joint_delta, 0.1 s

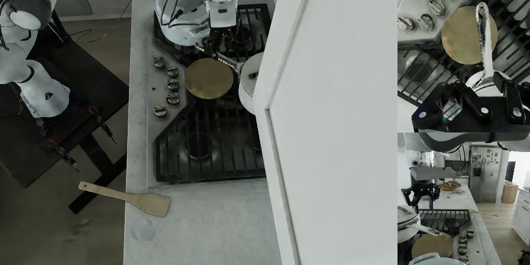R joints 30 26 12 -70 -8 98 42, 561 425 222, 6 1 -100, 4 100 1, 56. Camera 961 -126 983, -31 34 -89, 75 66 -1

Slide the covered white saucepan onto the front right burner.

R519589518636480445380500
